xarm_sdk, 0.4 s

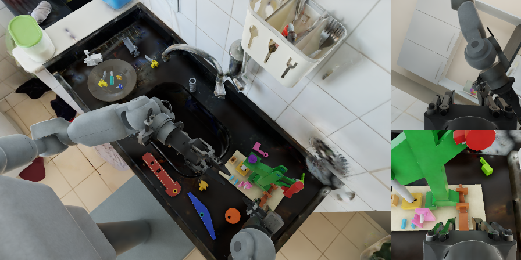R 492 -291 223, 52 6 -86, 10 -100 -1, 33. L 407 -139 481, 11 -99 8, -41 -12 -90, 45. Camera 293 -157 1080, 23 25 -94, 73 -68 0
right.set_servo_cartesian([492.0, -290.6, 222.9, -179.5, -31.2, 5.4])
right.set_gripper_position(314)
left.set_servo_cartesian([407.1, -139.3, 481.0, -84.9, -24.7, -175.8])
left.set_gripper_position(432)

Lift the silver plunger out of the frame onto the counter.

right.set_gripper_position(322)
left.set_servo_cartesian([400.7, -148.8, 477.6, -87.8, -21.0, -176.6])
left.set_gripper_position(427)
